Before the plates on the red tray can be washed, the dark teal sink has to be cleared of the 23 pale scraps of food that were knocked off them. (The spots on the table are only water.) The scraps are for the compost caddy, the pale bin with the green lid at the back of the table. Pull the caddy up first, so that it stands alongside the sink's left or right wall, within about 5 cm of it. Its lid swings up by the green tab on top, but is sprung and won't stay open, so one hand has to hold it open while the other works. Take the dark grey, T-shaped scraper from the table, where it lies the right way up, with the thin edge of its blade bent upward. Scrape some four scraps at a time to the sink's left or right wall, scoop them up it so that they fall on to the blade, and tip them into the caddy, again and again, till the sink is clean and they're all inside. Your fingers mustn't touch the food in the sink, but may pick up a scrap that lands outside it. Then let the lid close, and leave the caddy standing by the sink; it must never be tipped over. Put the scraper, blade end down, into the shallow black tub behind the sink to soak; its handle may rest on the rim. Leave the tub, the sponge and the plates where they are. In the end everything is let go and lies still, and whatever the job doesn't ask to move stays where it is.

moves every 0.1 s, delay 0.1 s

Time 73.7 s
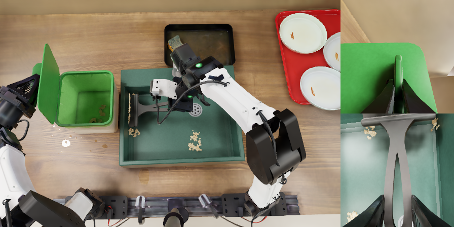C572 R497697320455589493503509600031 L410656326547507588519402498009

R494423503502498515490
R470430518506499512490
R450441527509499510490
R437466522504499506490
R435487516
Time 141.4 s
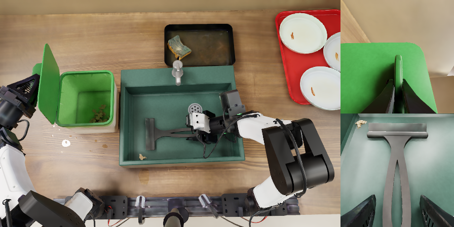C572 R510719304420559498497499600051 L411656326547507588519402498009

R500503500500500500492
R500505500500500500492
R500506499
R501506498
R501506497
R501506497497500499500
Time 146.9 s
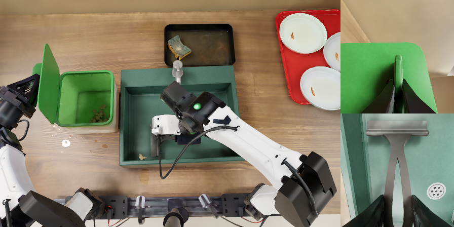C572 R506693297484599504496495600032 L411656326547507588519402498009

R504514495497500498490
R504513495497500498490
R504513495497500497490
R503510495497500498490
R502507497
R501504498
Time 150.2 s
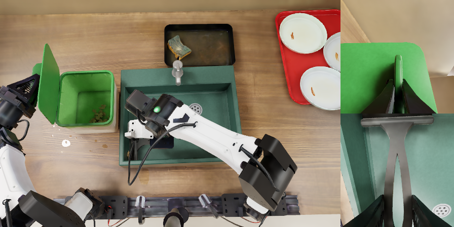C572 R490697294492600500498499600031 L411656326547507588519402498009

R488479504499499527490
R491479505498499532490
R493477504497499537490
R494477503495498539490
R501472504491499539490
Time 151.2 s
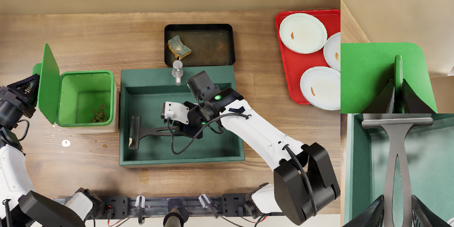C572 R500696301440579488505518598031 L411656326547507588519402498009

R489459523508497512490
R492473514506497509490
R494480508504498507490
R495481509504499506490
R495481509504499506490
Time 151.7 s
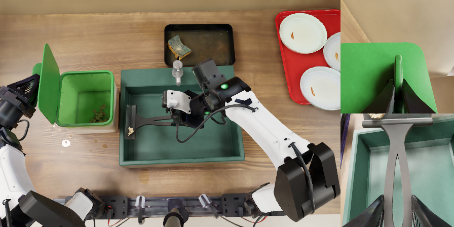C572 R498689305434575490501515599031 L411656326547507588519402498009

R495481509504499505490
R496484507503499504490
R497490504502500503490
R499495502
R500497500
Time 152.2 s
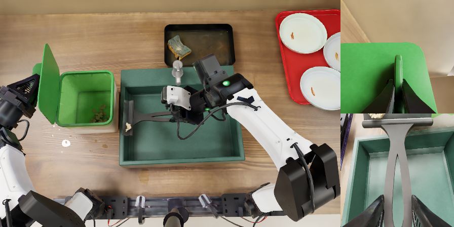C572 R497685307431572491500512599031 L411656326547507588519402498009

R500498501
R500498501
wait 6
R500494505500499498490
R500490511500499495490
R490482529502500493490
R481483543504500490490
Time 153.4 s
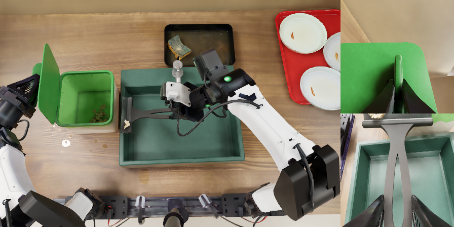C572 R496679310431572492500511599031 L411656326547507588519402498009

R465493540504500490490
R452503529504500490490
R444512517500500490490
R444515514498501489490
R449514521507501490490
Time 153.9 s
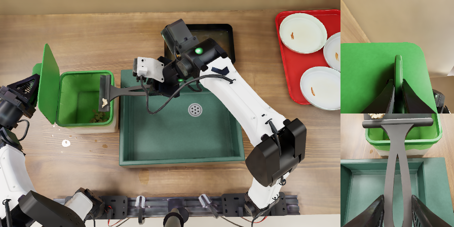C572 R478672324436577496498503600031 L411656326547507588519402498009

R453511527516500490490
R470508523527498489490
R485508519534496488490
R498509512537495485490
R506506506539494483490
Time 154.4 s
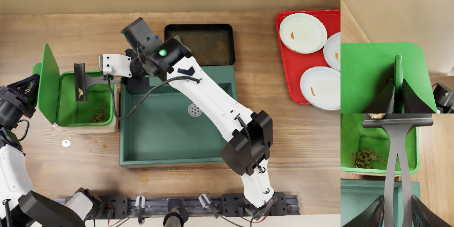C572 R461672333440578516493475597031 L411656326547507588519402498009

R507498502540494484490
R508496498538494484490
R511503495529495484490
R512509495521497485490
R511511497513499488490
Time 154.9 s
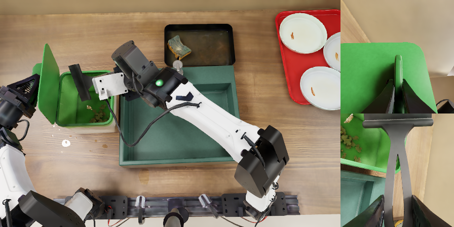C572 R459669333445570545480436574031 L411656326547507588519402498009

R509509498507501491490
R507505498504501494490
R506504497503501495490
R505504496503501496490
R505503496503501496490
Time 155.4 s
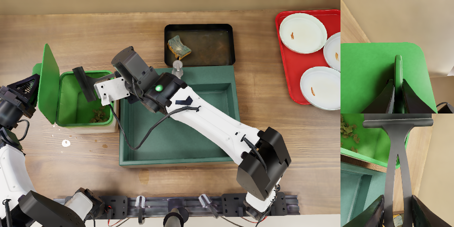C572 R461671333448570549475433570031 L411656326547507588519402498009

R503503496502501497490
R502501498
R502501499
hold
hold
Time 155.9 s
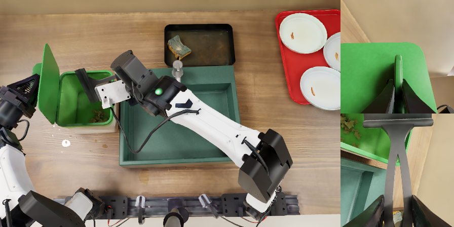C572 R462671333451570551474432568031 L411656326547507588519402498009

hold
hold
R503502495492502499490
R507504490485504498490
R509494487474509499490
R504484489467513503490
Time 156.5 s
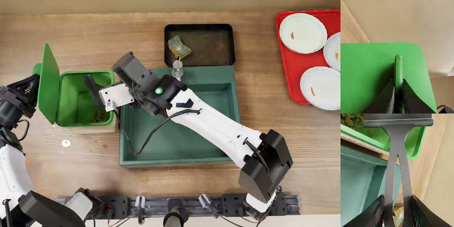C572 R467673328458579544470442576031 L411656326547507588519402498009

R501480501465516510490
R503483514465519515490
R526496517471519516490
R545508515477517516490
R562517507480515514490
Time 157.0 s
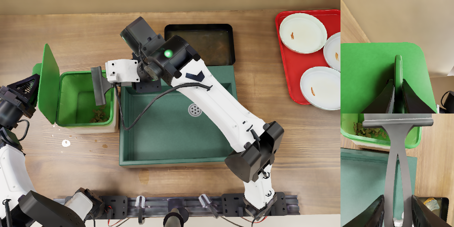C572 R476665330458588522492473596031 L411656326547507588519402498009

R568510502484513515490
R567503500486512516490
R565503500487511516490
R557506502488509515490
R551507503489508514490
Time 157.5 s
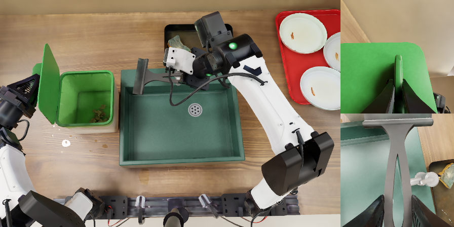C572 R508671333451585517518492598031 L411656326547507588519402498009

R535505502492505512490
R525503500494503510490
R510499498496500507490
R501498496497499506490
R498498497498498505490
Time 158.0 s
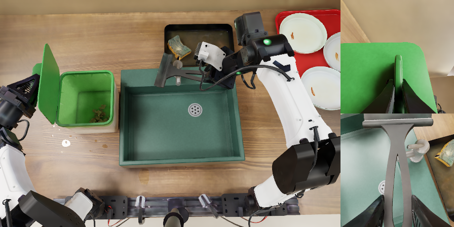C572 R522673335445582516528500596031 L411656326547507588519402498009

R498498498498499505490
R498498498498499504490
R498499498498499504490
R499499498498500503490
R500500499498500503490
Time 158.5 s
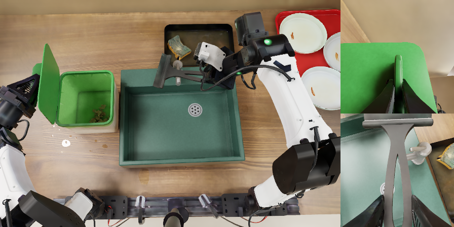C572 R521673334443581515527501596031 L411656326547507588519402498009

hold
hold
hold
R500502501
R500502501
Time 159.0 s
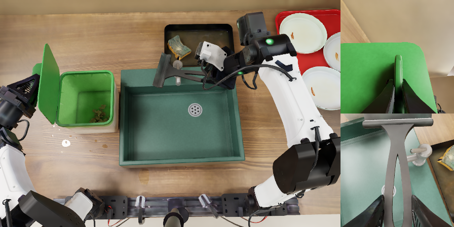C572 R521672334441580514527503596031 L411656326547507588519402498009

R500502501
R500502501
R506503506 L502500500500499502492
R511503511499501499490 L504501500500499504492
R524505525499504499490 L510502500500500509492
R532503537501506500490 L515502501500500514492
R541503546502507500490 L521505502500500521492
R544503549501508500490 L525507503499500525492
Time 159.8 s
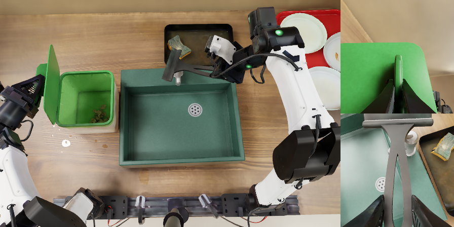C572 R530674340443581514532506594031 L414657326546512588528404498009

R545503552501508501490 L529511503499500530492
R545504552501508501490 L530515503499500533492
R545506551501508500490 L531521503499500536492
R545507550500508499490 L531526501499500538492
R540518549501507494490 L528532500499500540492
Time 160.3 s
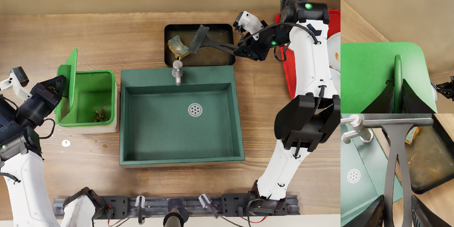C572 R550677360445581520545509589031 L425662327538531587562421501009

R535530549502506490490 L524536500498500541492
R521544534499504485490 L518539500498500541492
R510552521495502483490 L513541500498500541492
R502553510495501485490 L508541500498499538492
R496556507495500488490 L503540499497499537492
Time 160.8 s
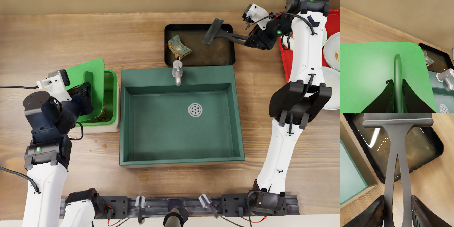C572 R561689375455587523551503586031 L436673327521547586591458501009

R496555498494501492490 L498536499497499532492
R499541494496502494490 L495533499497499529492
R500526494497502496490 L493527499497499524492
R499508496500502497490 L491522498497498520492
R502503498500502496490 L490516498498498515492
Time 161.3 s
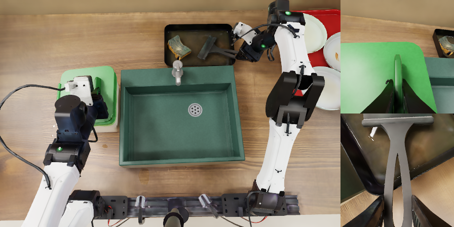C572 R559710374459590517550507586031 L439682327508552585599486500009

R502503498499502496490 L490514498498499511492
R502503498498502496490 L490512498498499510492
R502503498498502496490 L490511498498499509492
R502502498499502496490 L491511498498499509492
R502502498499502496490 L491511498498499508492
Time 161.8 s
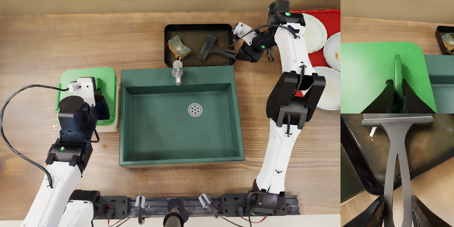C572 R559710374459590517550506586031 L439683327506552585599490499009

R502502498499501496490 L492509498498499507492
R502502499499501496490 L493507499498498505492
R502502499499501497490 L493505499498498504492
R502502499 L494503499499497502492
R502502499 L494502499499497502492
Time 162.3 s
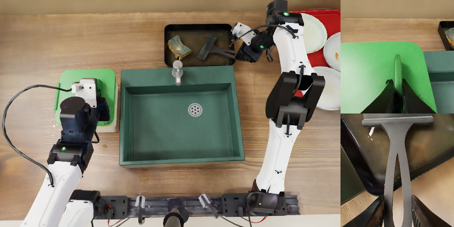C572 R559710374461591517551505586031 L438685327505553585600495497009

R502502499 L495502499499497501492
R502502499 L496501499
R502502499 L497500499
R502502499 L498500500
R502502500
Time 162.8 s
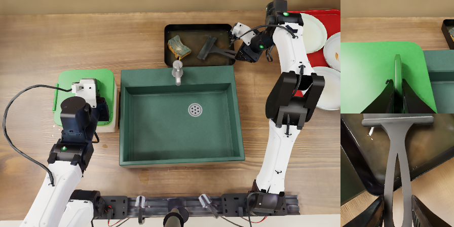C572 R559710374462591517551505586031 L437685327502554584600497499009

R502502500
R502502500
R502502500
R502502500500500499522 L501499500500500499529
R501502500500500500522 L501499500501500499529
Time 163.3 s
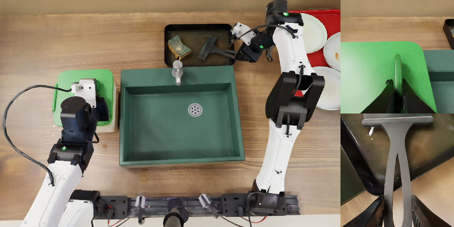C572 R559710374462591517551505586032 L436686327501555584600498501013

R500501500500500500519 L502496502502501499520
R495496503501499503500 L505495502502504499500
R494495503502499504500 L506495502502505500500
R494495504502499504500 L506496502502505500500
R496487502502499504500 L506490496502504500500
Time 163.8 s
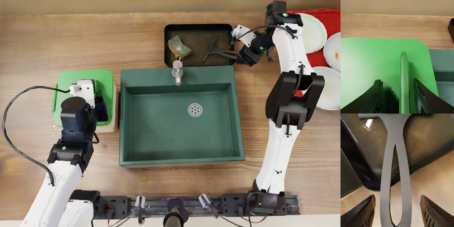C572 R561712373466593516552504585053 L435686326498555584600497504037

R498479502502499503500 L505487489501503500500
R502466500503499502505 L504477477501502501516
R505457500506499502505 L504468470502502501516
R511450491512499501528 L504458466504502501536
R515440484519499501526 L506450466507502500529
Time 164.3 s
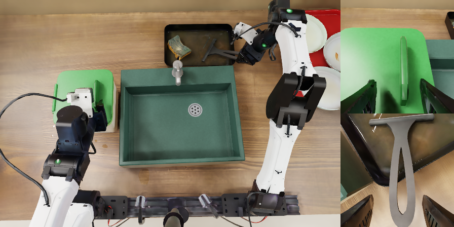C572 R561707371463592514552508585064 L436684316500559581600497503060

R513437481520498501523 L506452473507502500527
R509445483517498501511 L503460480507500500513
R502469490510497501505 L502472491505499500506
R498488494504497501500 L501481497504499500500
R497495497503497501500 L501484500504499500500
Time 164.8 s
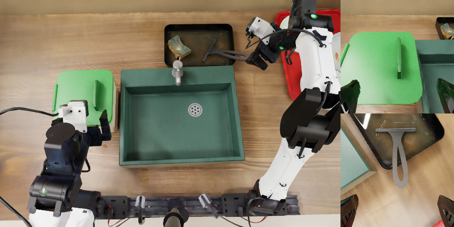C572 R566689366463588531553492584093 L437673306501556583600497500093

R497495498503497500500 L501485500504500500500
R498494498503498500500 L501485500504500500500
R498491500503498500500 L501485500503500499500
R498491500503498500500 L501487500
R499490500503499500500 L501492500
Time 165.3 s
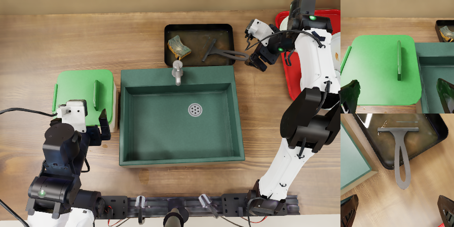C572 R566691365463588530552493585093 L437670306501554584600497501093

R499492500 L501498500
R500496500
hold
R500504500
R500504500
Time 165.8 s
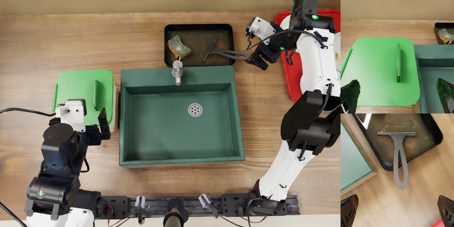C572 R565687365462587533551490585093 L437669306501553585600496501093

R500503500
R501503500
R501503500
R500503500
R500503500
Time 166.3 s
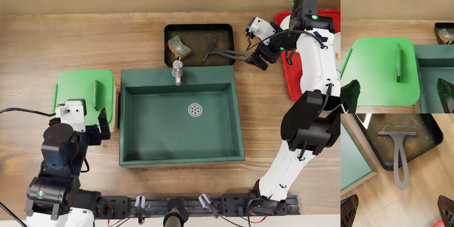C572 R565688365462587533551490585093 L437669306501553585600496501093

R500502500
R500502500
hold
hold
hold
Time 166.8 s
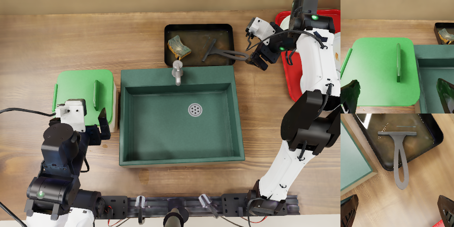C572 R565688365462587533551490585093 L437669306501553585600496501093

done
